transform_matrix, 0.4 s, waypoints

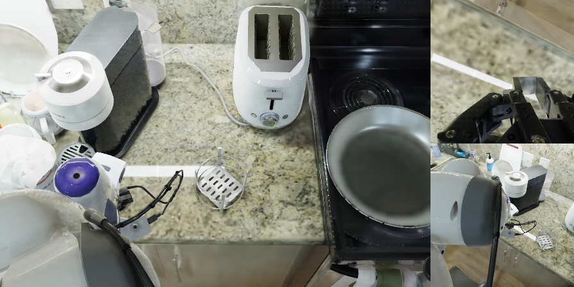R 533 179 53, 19 7 -98, -39 92 -1, 23. Camera 138 -52 1047, 50 -2 -87, -3 -100 0
matrix: -0.900 -0.394 0.188 0.533 -0.388 0.919 0.065 0.179 -0.198 -0.014 -0.980 0.053; gripper: 0.023

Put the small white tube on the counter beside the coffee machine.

matrix: -0.887 -0.424 0.185 0.575 -0.416 0.906 0.085 0.120 -0.203 -0.002 -0.979 0.054; gripper: 0.000
